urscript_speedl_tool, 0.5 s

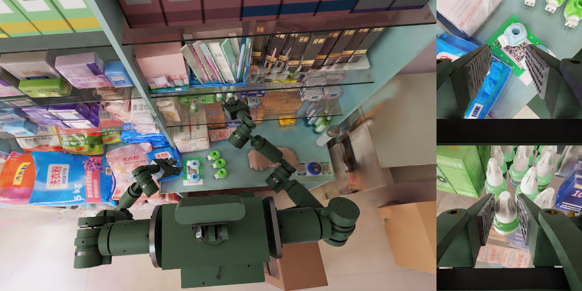R 30 1043 615, -23 69 68, 94 -1 33, 25. L -241 1207 317, 27 91 30, 75 0 -66, 39. Camera 1397, -2 94 34, 100 2 0

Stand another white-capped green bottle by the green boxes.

speedl(in_tool([0.039, -0.229, 0.070, 0.37, 0.00, -0.34]), a=5) # right
rq_move(210) # right
speedl(in_tool([0.000, 0.000, 0.000, 0.00, 0.00, 0.00]), a=5) # left
rq_move(131) # left
